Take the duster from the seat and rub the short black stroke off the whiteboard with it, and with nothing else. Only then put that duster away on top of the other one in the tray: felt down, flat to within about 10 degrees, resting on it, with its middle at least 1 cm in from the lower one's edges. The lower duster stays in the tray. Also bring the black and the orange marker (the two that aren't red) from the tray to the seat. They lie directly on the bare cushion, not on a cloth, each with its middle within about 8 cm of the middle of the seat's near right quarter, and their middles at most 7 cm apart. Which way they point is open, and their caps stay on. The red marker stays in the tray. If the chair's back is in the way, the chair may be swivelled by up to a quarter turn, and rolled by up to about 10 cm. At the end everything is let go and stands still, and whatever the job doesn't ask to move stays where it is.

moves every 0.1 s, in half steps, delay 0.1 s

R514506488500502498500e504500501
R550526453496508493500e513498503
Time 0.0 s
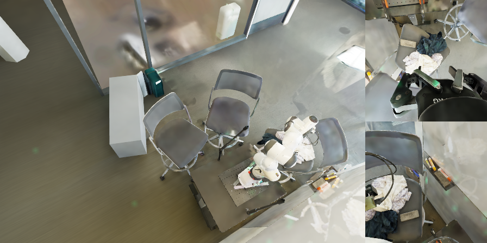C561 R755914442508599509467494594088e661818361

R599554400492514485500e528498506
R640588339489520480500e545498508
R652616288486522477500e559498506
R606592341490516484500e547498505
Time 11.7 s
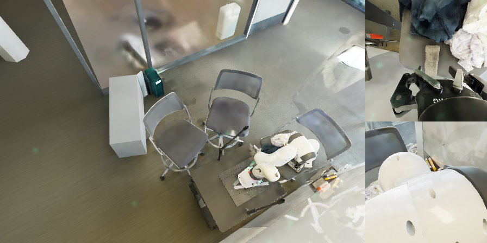C561 R782986389505600494576500565088e711831378

R495490497
R498490499
R500494498
hold
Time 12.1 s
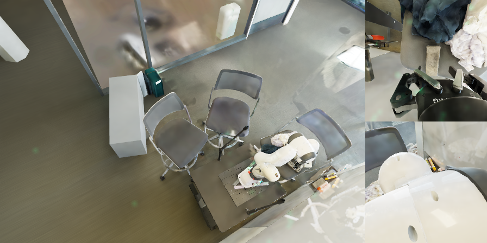C561 R781985389505600494576500564088e710830377

hold
hold
hold
hold
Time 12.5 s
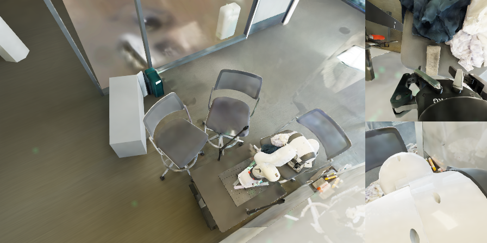C561 R781985389505600494576500565088e710831377

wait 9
R502528500
R502548500500502500500
R504556499
R509560502501504498500
R514556507
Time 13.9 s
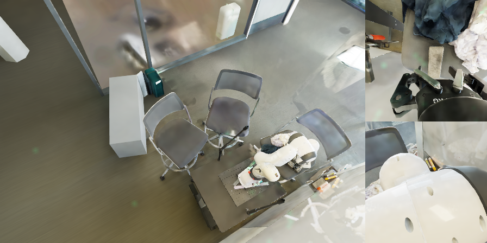C561 R779990387504600493576502564088e713833379

R516548508
R517540510
R517528512
R517524512
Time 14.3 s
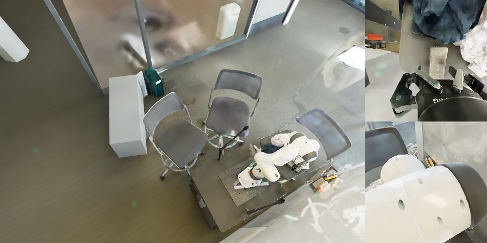C561 R780996387503600492577502564088e717836380

R515522513503504497500
R515524511503504497500
R515524511503504497500
R513522511505502497500
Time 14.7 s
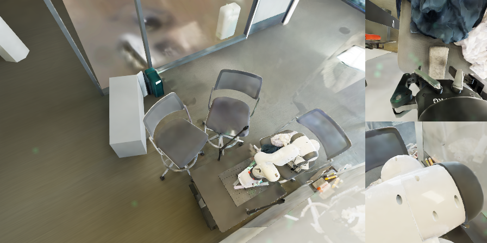C561 R780998387503600492577503564088e719838381

R513520511505502497500
R513516509505502497460
R513512509503502497460
R513510511503502497460
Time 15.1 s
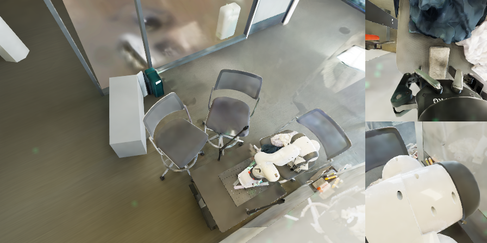C561 R780999387503600492577502563077e720839381

R513508511503502497460
R511506512503502497460
R511506512503502497460
R509506510503500497460
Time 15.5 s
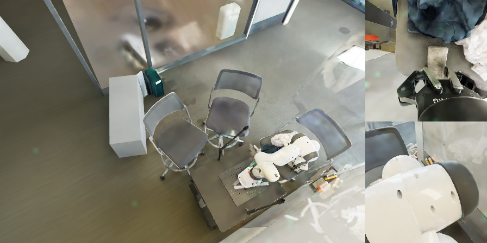C561 R781999387504600493578502562051e721840381

R506506507501498498460
R505506503502498500460
R502504500
R502504500
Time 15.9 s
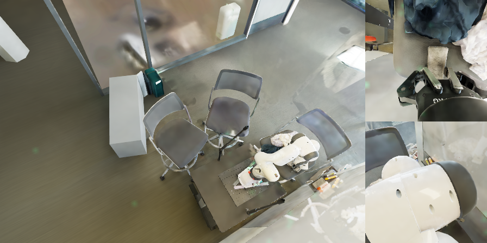C561 R782999388504600494578500562051e721840382

hold
hold
hold
R501460498488490503490
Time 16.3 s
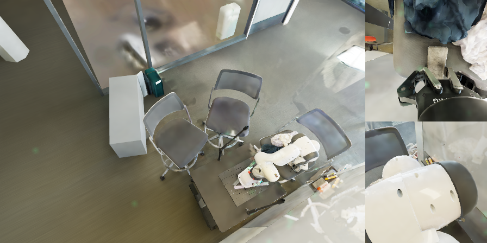C561 R782999388504600494578500562051e720840382

R503418497477484506490
R502388493463478509490
R501366494459478510490
R499364488457478510490
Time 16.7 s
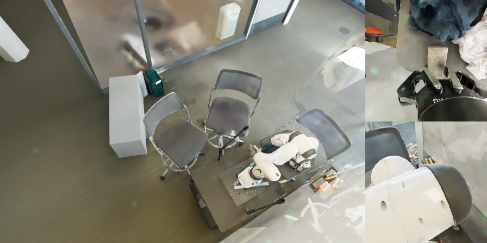C561 R784992388503598481570511570051e715837386

R499374478455478509490
R502386467453478509490
R506394464451478510490
R510398463450478508490
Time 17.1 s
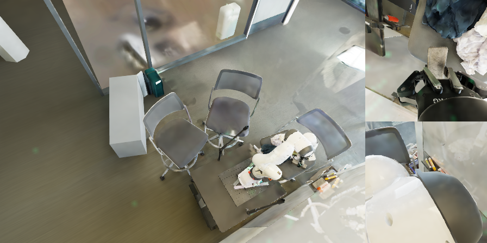C561 R785977387501592461558531575051e707832388

R514398464450478506490
R514398466450476506490
R516396465450476506490
R518394465450474506490
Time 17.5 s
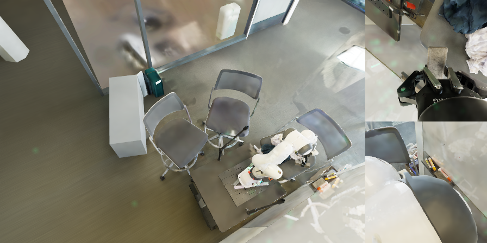C561 R788966384503581442546551573051e704831390

R522392462450474506490
R530396456450474506490
R538398452450472506490
R550404443448472506490
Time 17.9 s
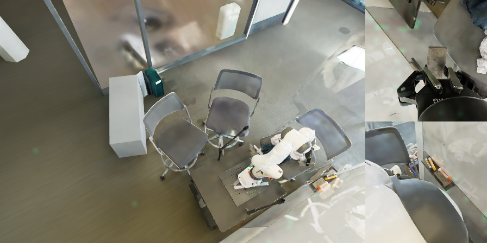C561 R791954381510566426532568566051e703831392

R559408436448472506490
R568416432448474506490
R572420433450474506490
R559434447460482504490
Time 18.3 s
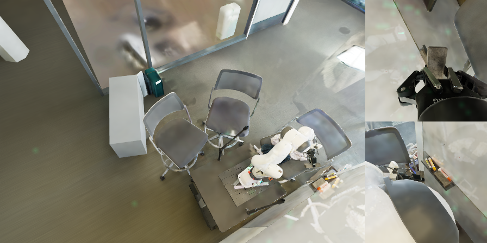C561 R799945372518550415519583553051e704833394

R560432449462482503490
R563428446459480502490
R555432454463482501490
R558430451461480501490
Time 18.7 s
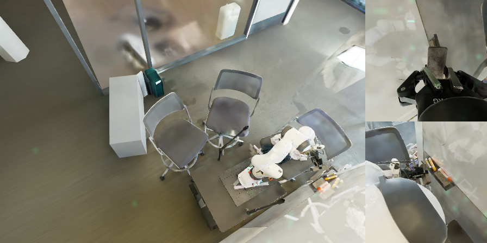C561 R808940366526537410511591540051e706835397

R563426448459478502490
R553432456465482500490
R555430454465482500490
R555432456465482500490
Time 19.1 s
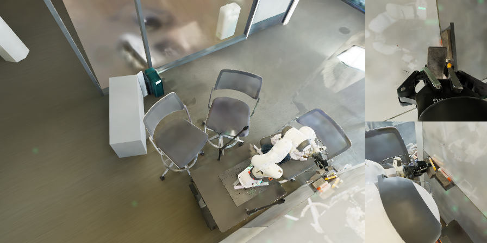C561 R815935359534524409505596527051e708837398

R554432458465482500490
R540444468475488498490
R535448475477488499490
R534450477479488499490
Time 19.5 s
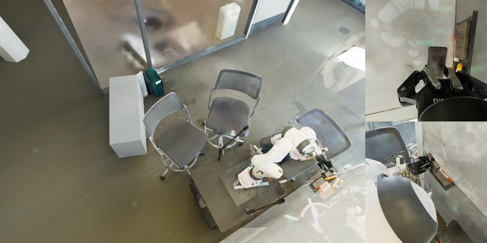C561 R821930354540513409501599515051e709839399

R534450477481490498490
R530452478483490496490
R528456481485492496490
R527458483487492497490
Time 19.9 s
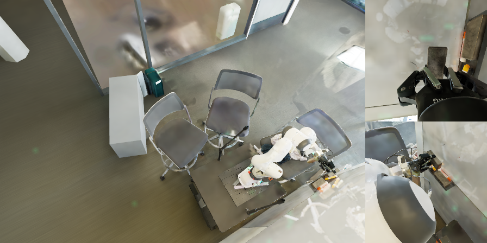C561 R824928352543507410499600508051e710840399

R525458484489492497490
R525458484489492497490
R523460486489492497490
R520466489493492496490
